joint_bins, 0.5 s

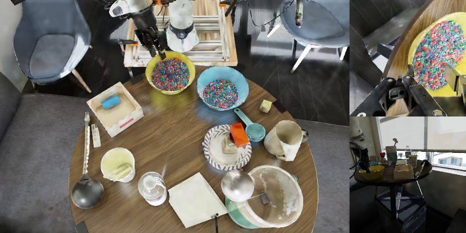R joints -17 -46 -10 -160 18 124 10, 343 -89 91, 30 28 -91, 61 68 41, 50. Camera 900 -31 719, -45 0 -89, 1 100 0

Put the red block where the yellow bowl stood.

157 196 158 200 113 121 121 145
